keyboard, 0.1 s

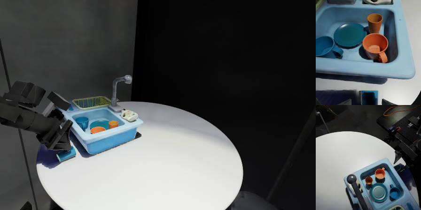R -291 370 460, 47 63 62, 77 5 -63, 54. Camera 431, 5 36 93, 99 -13 0

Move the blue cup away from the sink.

> d1 f3 x1
